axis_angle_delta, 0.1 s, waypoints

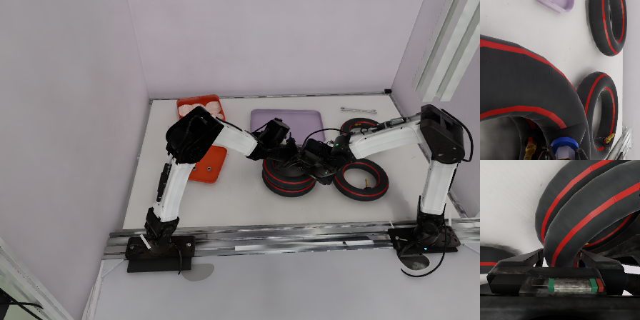R 236 -97 71, 59 5 -81, 41 84 35, 43. L 289 -61 92, 33 -74 -58, -5 -63 78, 12. Camera -560 187 939, 71 -3 -71, -4 -100 0

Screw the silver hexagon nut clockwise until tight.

right position: -0.2 0.0 -0.2; rotation: -0.43 0.70 0.57 1.5; gripper: 3.2
left position: -0.2 -0.2 -0.1; rotation: 0.33 -0.75 -0.57 30.8; gripper: 0.4
